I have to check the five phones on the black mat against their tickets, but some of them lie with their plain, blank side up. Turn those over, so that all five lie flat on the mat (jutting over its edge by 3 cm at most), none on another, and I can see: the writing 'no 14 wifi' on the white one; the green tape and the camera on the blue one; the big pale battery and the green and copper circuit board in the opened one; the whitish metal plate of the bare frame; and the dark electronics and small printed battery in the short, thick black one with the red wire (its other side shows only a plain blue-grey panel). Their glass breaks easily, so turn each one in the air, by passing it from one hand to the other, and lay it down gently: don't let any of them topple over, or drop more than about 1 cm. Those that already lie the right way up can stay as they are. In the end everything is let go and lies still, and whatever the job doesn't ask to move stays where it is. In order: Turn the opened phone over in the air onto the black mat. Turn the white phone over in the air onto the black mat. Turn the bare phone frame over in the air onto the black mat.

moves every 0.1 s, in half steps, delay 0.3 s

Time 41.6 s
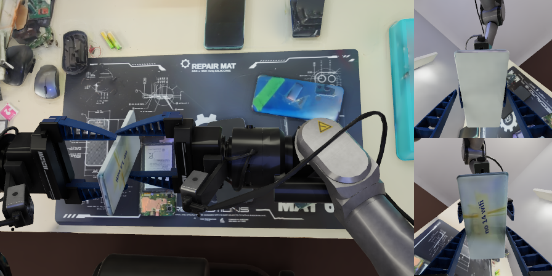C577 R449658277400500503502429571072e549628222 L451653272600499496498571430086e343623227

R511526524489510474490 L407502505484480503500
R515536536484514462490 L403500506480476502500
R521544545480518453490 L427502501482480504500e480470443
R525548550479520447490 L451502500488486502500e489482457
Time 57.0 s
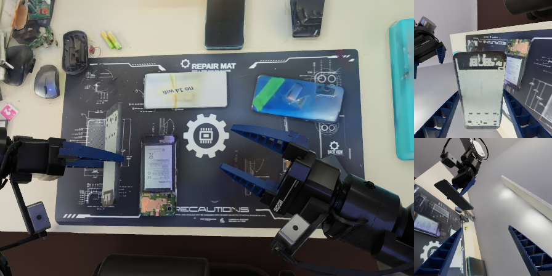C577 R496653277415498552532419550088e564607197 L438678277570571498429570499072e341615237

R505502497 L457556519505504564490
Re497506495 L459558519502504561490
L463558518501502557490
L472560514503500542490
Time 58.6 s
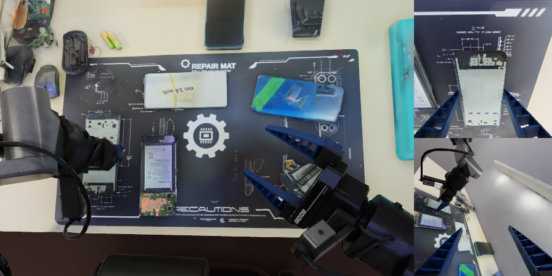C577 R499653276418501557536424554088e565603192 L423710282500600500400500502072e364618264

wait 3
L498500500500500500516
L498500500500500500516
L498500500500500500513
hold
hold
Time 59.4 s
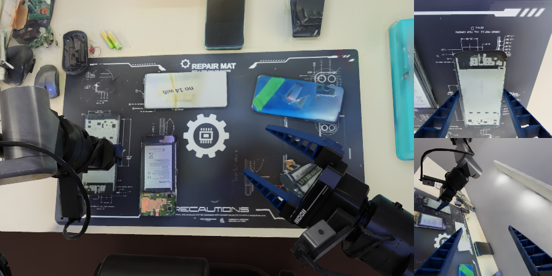C577 R500653276418501557536424554088e565603192 L422710283500600500400500502085e364617264

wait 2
L500492500
L500486500
L500466502
L498450502500496498500e486458523
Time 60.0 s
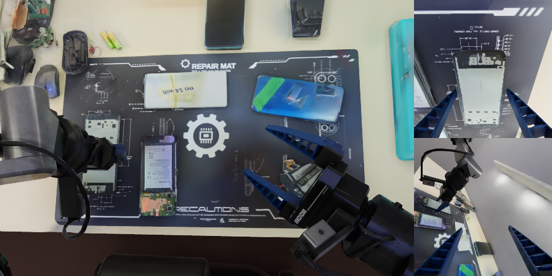C577 R500653276418501557536424554088e565603192 L422710282500600500400500502087e363616265

L486434503498482490500e462442514
L472426504499474486500
L454422503498456478500
L445420499494444471500
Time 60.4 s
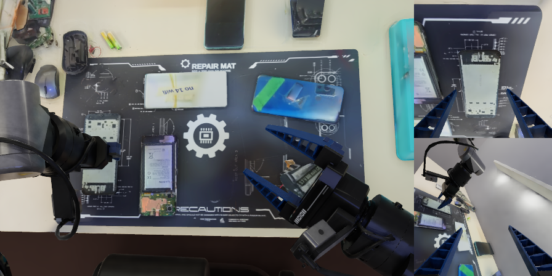C577 R500653276418501557536424554088e565603192 L421701282503600498400503496087e358610265

L439428500494444473500
L445436499495448476500
L461456498496464482500
L473472499498478488500
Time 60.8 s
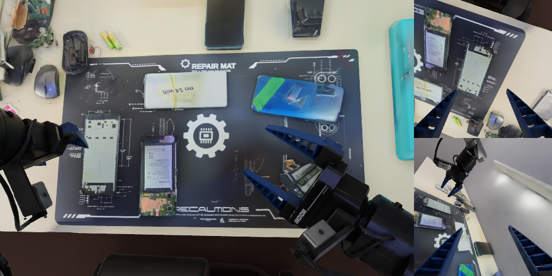C577 R500653276418501557536424554088e565603192 L410685282522598500410520461087e342597256

L489488498499490494500
L496496501
hold
hold
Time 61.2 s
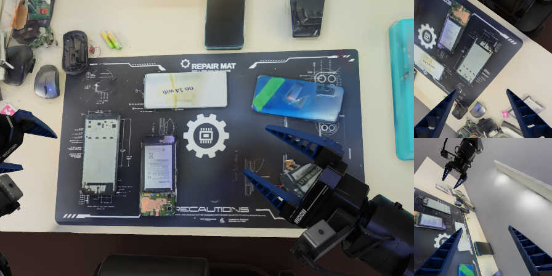C577 R500653276418501557536424554088e565603192 L404679282531595503422527444087e333587247

hold
hold
hold
hold
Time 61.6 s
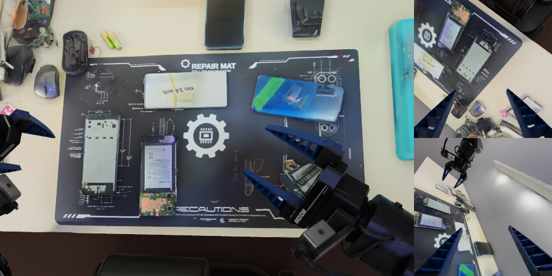C577 R500653276418501557536424554088e565603192 L404679282531595503422527444087e333587247

hold
hold
hold
hold
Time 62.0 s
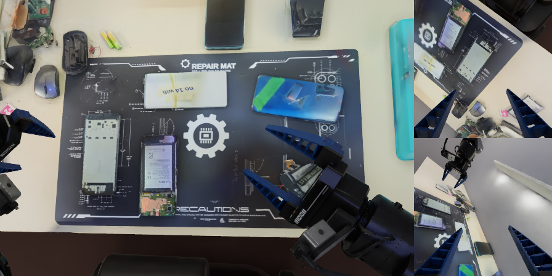C577 R500653276418501557536424554088e565603192 L404679282531595503421527444087e333587247

hold
hold
hold
hold
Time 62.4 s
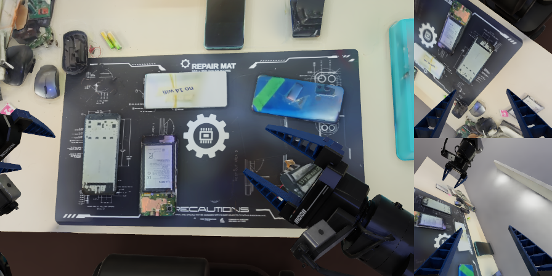C577 R500653276418501557536424554088e565603192 L404679282531595503421527444087e333587247

done
